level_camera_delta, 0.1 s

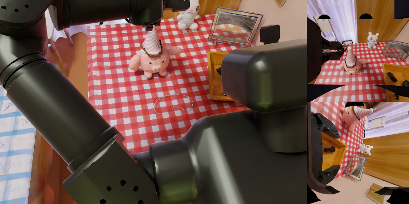R 336 656 646, -26 56 78, 95 -2 32, 108. L -17 538 679, -7 78 63, 8 63 -77, 7. Camera 807, 0 84 54, 100 -1 0

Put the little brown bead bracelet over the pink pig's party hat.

L515504527510500501493
